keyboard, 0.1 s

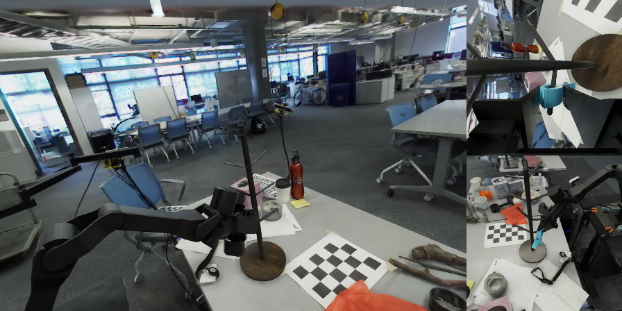R -35 430 590, 37 51 78, -14 86 -50, 32. Camera 631, -5 32 95, 99 16 0

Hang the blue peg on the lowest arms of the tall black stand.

> r1 z17
